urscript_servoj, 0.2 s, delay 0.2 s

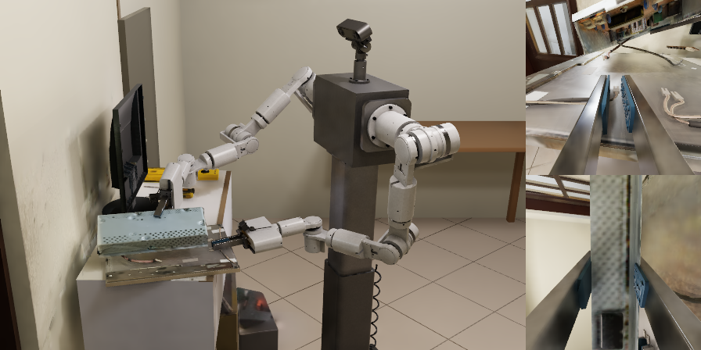R joints -41 97 71 -33 87 45 -2, 668 52 100, 45 85 -26, -5 -27 -96, 30. L joints -81 -104 148 -80 101 61 -91, 512 130 25, 100 4 -7, 4 -100 0, 11. Torso joints 396. Base. Camera 904 1736 849, -30 -89 -34, -95 32 0
servoj([-0.7101, 1.6945, 1.2464, -0.5714, 1.5098, 0.7926, -0.0262]) # right
rq_move(174) # right
servoj([-1.4206, -1.8078, 2.5817, -1.4037, 1.7654, 1.0584, -1.5834]) # left
rq_move(225) # left
set_torso([0.396])
set_base([0.000, 0.000, 0.0000])

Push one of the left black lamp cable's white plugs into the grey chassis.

rq_move(255) # right
servoj([-1.4193, -1.8085, 2.5818, -1.4155, 1.7554, 1.0566, -1.5629]) # left
rq_move(223) # left
set_base([0.000, 0.000, 0.0001])
